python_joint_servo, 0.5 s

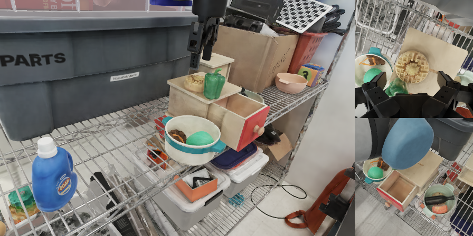R joints -194 -51 75 -114 -90 -39, 737 -51 179, 1 0 -100, 42 -91 0, 85. Camera 360 371 346, 62 -60 -51, -65 -75 9
arm.servo_j([-3.394, -0.894, 1.311, -1.996, -1.568, -0.684])
arm.gripper.move(0.085)

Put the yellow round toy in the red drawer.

arm.servo_j([-3.436, -0.958, 1.575, -2.419, -1.455, -0.467])
